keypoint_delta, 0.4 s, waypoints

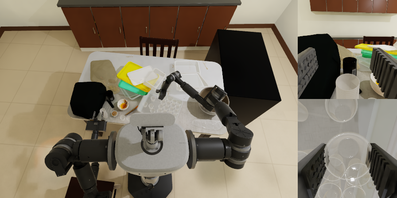R 101 1310 765, -20 98 4, 24 0 97, 41. L -391 1199 546, 5 -12 99, 100 0 -5, 56. Camera 1399, 0 87 49, 100 0 0

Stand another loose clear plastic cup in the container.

R497504501499500503498501495 L501501500498499500498499499
